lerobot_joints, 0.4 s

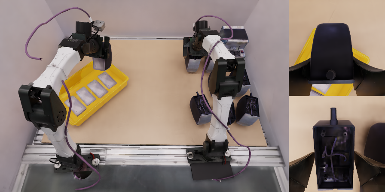R joints -1 129 113 -42 2 3, 534 -318 84, 51 -5 -86, -9 -100 0, 84. L joints -14 107 99 -34 3 1, 487 177 198, 69 -22 -68, -29 -96 2, 62. Camera -117 -5 842, 47 -2 -88, -6 -100 -1
{"right_j1.pos": -1.4, "right_j2.pos": 128.9, "right_j3.pos": 113.2, "right_j4.pos": -42.1, "right_j5.pos": 2.4, "right_j6.pos": 3.4, "right_grip.pos": 95, "left_j1.pos": -14.2, "left_j2.pos": 107.5, "left_j3.pos": 98.8, "left_j4.pos": -33.8, "left_j5.pos": 3.2, "left_j6.pos": 1.1, "left_grip.pos": 70}

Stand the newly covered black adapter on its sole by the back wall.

{"right_j1.pos": -1.4, "right_j2.pos": 128.3, "right_j3.pos": 113.1, "right_j4.pos": -42.0, "right_j5.pos": 2.5, "right_j6.pos": 3.4, "right_grip.pos": 93, "left_j1.pos": -4.9, "left_j2.pos": 108.1, "left_j3.pos": 94.8, "left_j4.pos": -3.9, "left_j5.pos": 6.6, "left_j6.pos": 1.5, "left_grip.pos": 45}
